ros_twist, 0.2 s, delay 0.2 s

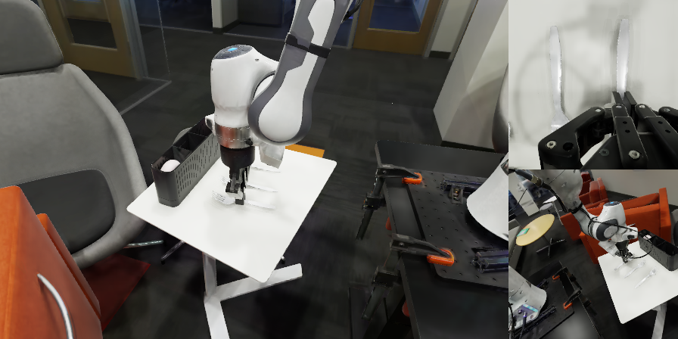R 523 -47 26, -4 0 -100, 3 100 0, 8. Camera 403 480 532, 13 -78 -61, -98 -18 2

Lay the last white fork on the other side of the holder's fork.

twist: {linear: {x: 0.004, y: 0.000, z: 0.001}, angular: {x: 0.00, y: 0.00, z: 0.00}}
gripper: {position: 0.000}
